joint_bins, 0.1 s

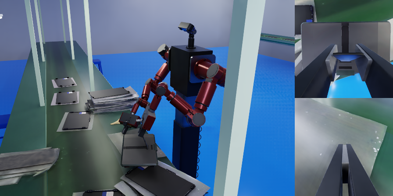R joints 134 -101 6 42 9 -26 -131, 507 -28 25, 58 46 -67, 63 -78 0, 0. L joints -121 -76 115 -107 -24 105 -15, 521 409 236, 37 -12 -92, -30 -95 1, 28. Camera 948 1675 935, -32 -88 -34, -94 34 0

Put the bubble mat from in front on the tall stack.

128 128 128 127 128 129 128 0 128 128 128 128 128 128 128 30
